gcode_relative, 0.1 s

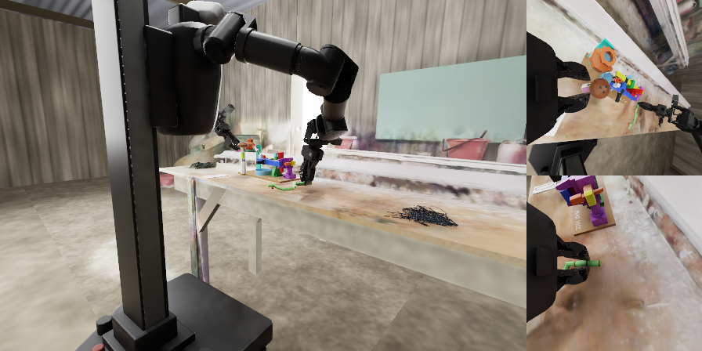R 422 -259 20, 10 28 -96, -39 -87 -29, 15. L 453 175 142, 15 -68 -72, -97 -24 1, 30. Camera -577 -840 258, 76 62 -18, 63 -77 0

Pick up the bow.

T1 G91 G1 X-0.4 Y-0.1 Z6.2 A0.0 B0.0 C0.0 S2.4
T2 G91 G1 X0.0 Y0.0 Z0.0 A0.0 B0.0 C0.0 S30.2
